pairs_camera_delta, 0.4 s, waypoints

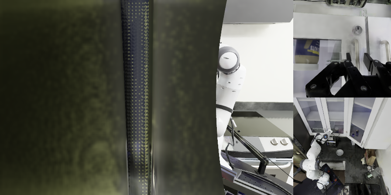R -320 -103 894, -86 48 14, 3 33 -94, 34. Camera 785, 0 -94 -34

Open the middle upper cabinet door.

position x=-12 y=-3 z=-3 rotation rx=+0.3 ry=-0.7 rz=+0.1 grip=-18
